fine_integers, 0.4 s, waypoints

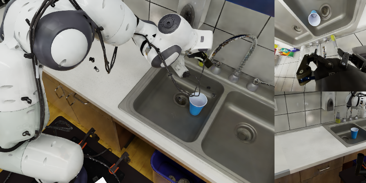R 689 -189 436, 58 -26 -77, 44 90 3, 87. Camera 14 -319 1098, 46 32 -83, 58 -82 0
68901,-18942,43626,5629,23872,-1703,8740

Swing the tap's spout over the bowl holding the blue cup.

67428,-17310,43785,5102,23962,-1795,8719
